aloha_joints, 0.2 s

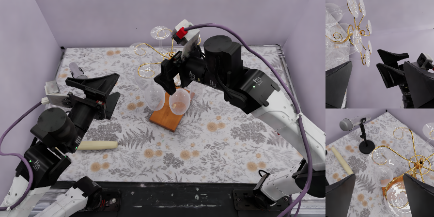R joints 49 83 100 -32 -3 2, 276 28 411, 59 76 -26, 78 -62 -4, 81. L joints -35 36 58 -23 -17 -81, 214 170 417, 95 -32 0, -5 -15 99, 89. Camera -169 26 934, 52 2 -86, 0 -100 -3
[-0.616, 0.621, 1.017, -0.403, -0.290, -1.415, 0.99, 0.849, 1.451, 1.743, -0.558, -0.060, 0.040, 0.90]

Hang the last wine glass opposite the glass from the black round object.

[-0.616, 0.621, 1.017, -0.403, -0.290, -1.415, 0.99, 0.830, 1.389, 1.778, -0.674, -0.083, 0.026, 0.90]
